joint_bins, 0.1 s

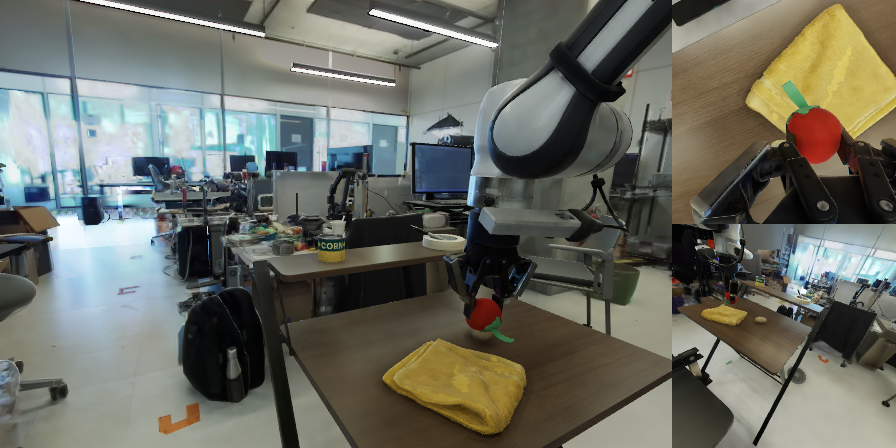R joints 15 38 -5 -107 5 146 28, 627 125 118, 1 2 -100, 35 94 3, 41. Camera 275 550 345, 90 -41 -17, -41 -91 2

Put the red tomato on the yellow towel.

129 128 128 128 128 128 129 1
